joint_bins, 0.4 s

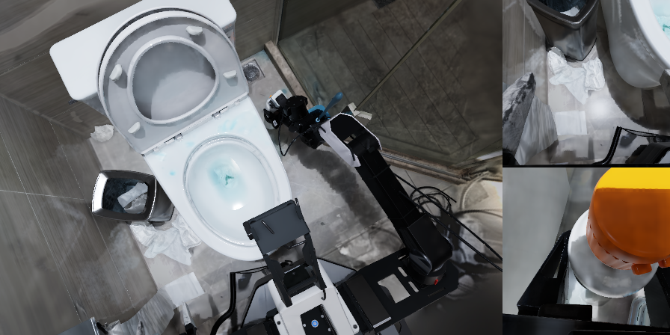R joints 11 138 -92 -41 0 -7, 583 -206 310, 77 19 -61, 24 -97 1, 49. L joints 1 2 -1 1 1 1, 137 321 569, 82 -1 -57, -2 -100 -1, 101. Camera 245 38 1352, 16 -8 -98, -43 -90 0

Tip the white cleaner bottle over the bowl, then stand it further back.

130 172 67 144 126 128 15 128 128 128 128 128 128 255
